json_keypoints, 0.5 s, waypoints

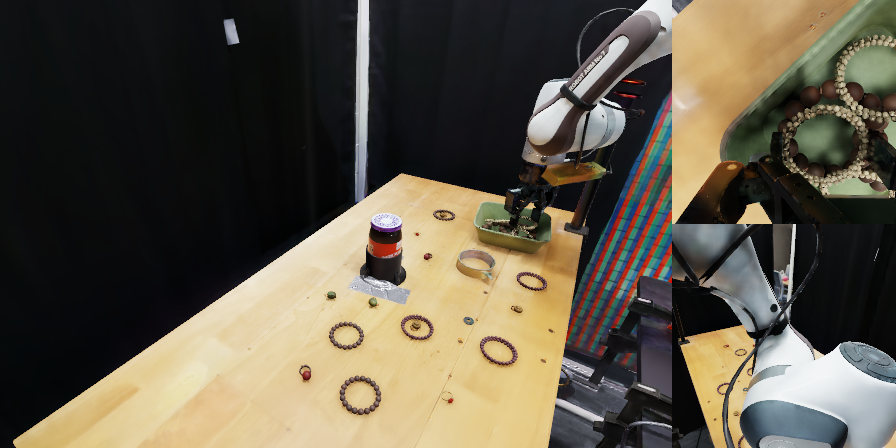R 469 -261 39, 0 -1 -100, 56 83 -1, 65. Camera 357 658 484, 55 -67 -50, -78 -63 -1
{"arm": {"points": [469.0, -260.2, 159.5, 444.7, -296.7, 39.9, 492.4, -225.8, 39.1]}}

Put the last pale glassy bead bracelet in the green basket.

{"arm": {"points": [468.8, -262.4, 159.7, 456.5, -281.1, 39.6, 481.5, -243.4, 39.7]}}
